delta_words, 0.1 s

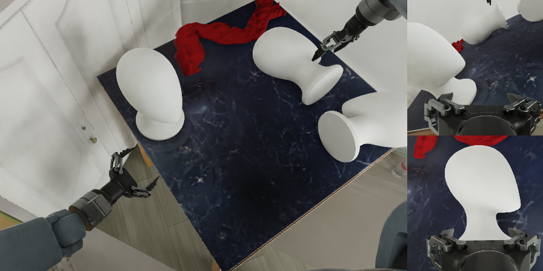R 367 765 686, -32 94 6, 80 24 54, 103. L -156 841 369, 52 39 76, 59 48 -65, 103. Camera 938, 0 88 47, 100 0 0

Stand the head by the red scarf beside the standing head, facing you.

R down 11 away 1 tipnear 1 ccw 1 tipright 4 L right 0 open 1
